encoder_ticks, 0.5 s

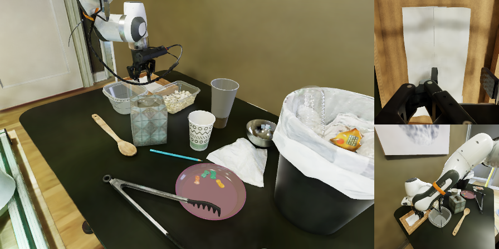R joints 28 65 7 -68 -12 137 -55, 643 417 36, 8 1 -100, -99 -7 -8, 60. Camera 119 -484 504, 56 61 -57, 76 -65 5
2371,2785,2128,1272,1917,3604,1423,60

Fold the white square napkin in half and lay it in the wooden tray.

2349,2583,2143,1119,1930,3553,1421,89
